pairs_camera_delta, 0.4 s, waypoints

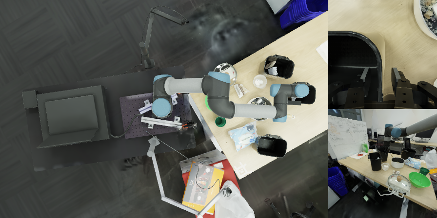R 803 -102 1821, 13 0 99, -99 -7 13, 29. Camera 1987, -2 1 -100

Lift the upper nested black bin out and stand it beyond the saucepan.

position x=-5 y=+0 z=-39 rotation rx=-0.2 ry=+0.0 rz=+0.0 grip=+56
